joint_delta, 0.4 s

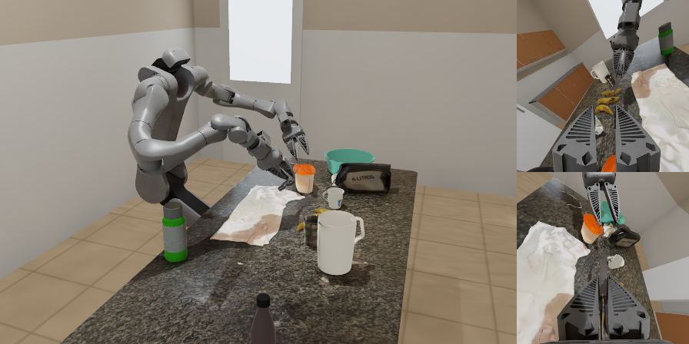R joints -41 -58 -40 -140 3 -44 46, 485 10 180, 40 60 -69, 85 4 52, 18. L joints 100 67 -18 -108 -28 -14 -47, 482 206 208, 50 -77 -40, -83 -29 -48, 47. Camera 970 -1665 829, -32 88 -34, 94 34 0

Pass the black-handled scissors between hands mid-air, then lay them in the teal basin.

R544547447522459497508494 L415509561518525461455502
